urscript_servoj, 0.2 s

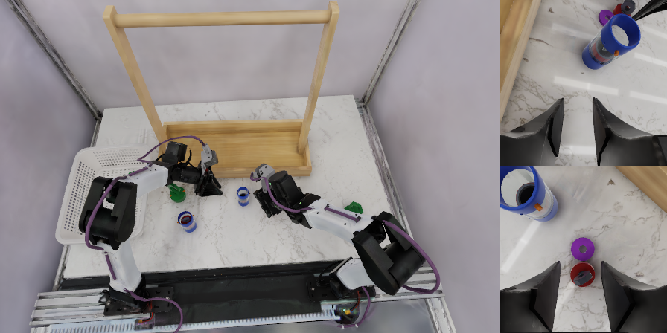R joints 33 83 37 -2 -1 -3, 280 -107 51, 55 41 -73, 61 -79 0, 45. L joints -18 114 67 -15 58 37, 340 59 56, -2 -89 -46, -93 -15 33, 30. Camera -105 -36 965, 50 -2 -87, -6 -100 -1
servoj([0.5843, 1.4484, 0.6530, -0.0283, -0.0204, -0.0504]) # right
rq_move(123) # right
servoj([-0.3069, 1.9854, 1.1631, -0.2559, 1.0204, 0.6382]) # left
rq_move(166) # left

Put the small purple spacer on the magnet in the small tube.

servoj([0.5789, 1.4467, 0.6197, -0.0098, -0.0275, -0.0492]) # right
rq_move(119) # right
rq_move(164) # left
